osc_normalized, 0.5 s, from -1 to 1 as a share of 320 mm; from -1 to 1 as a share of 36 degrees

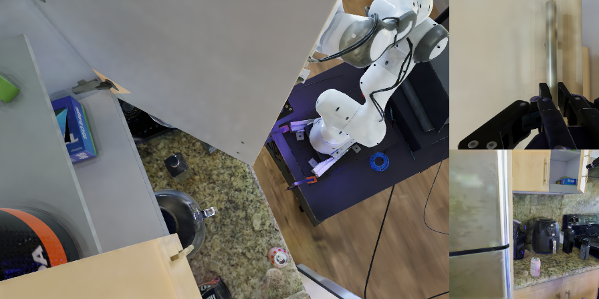R 402 -35 669, 77 54 -33, -58 82 -1, 13. Camera 540 116 1469, -8 -17 -98, -90 44 0

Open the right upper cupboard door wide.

[-0.109, -0.126, 0.000, -0.002, -0.003, 0.159, 1.00]
